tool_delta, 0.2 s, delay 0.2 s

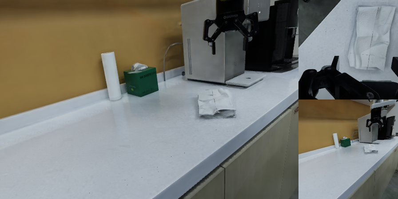R 239 79 565, 1 100 0, -99 1 16, 87. Camera 256, -4 33 94, 99 13 0

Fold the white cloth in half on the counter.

done
